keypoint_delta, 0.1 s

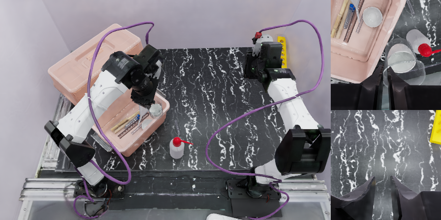R 318 716 601, 0 59 81, 100 1 0, 23. L -80 665 413, 14 94 32, 95 -4 -30, 8. Camera 941, -3 86 50, 100 3 0

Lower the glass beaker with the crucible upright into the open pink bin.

R500500500504500500495500500 L462505507500502491516501491
